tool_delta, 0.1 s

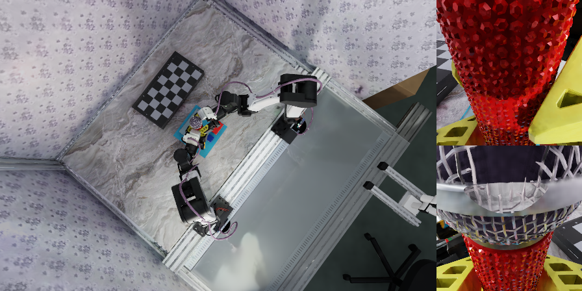R -93 942 182, -84 22 -49, -50 1 87, 39. L -88 992 185, 33 18 93, 95 -5 -32, 39. Camera 1087, 0 99 10, 100 0 0

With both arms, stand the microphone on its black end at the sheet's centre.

R484502507499499500461 L484498498505499497495
